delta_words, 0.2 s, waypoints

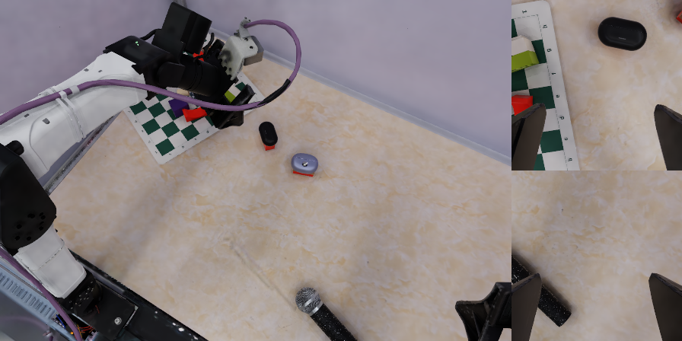R 333 482 7, 0 72 69, 100 3 -4, 87. L -48 578 408, 61 73 30, 45 -1 -89, 86. Camera 753, 1 92 40, 100 -1 0

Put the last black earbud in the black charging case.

done
